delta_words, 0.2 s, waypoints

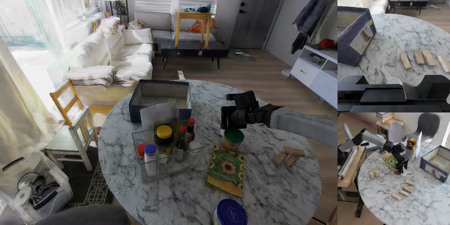R 308 535 572, -9 67 73, 99 0 13, 56. Camera 587, 3 62 78, 100 -5 0

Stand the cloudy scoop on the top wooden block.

R right 2 down 2 away 1 tipaway 0 close 1
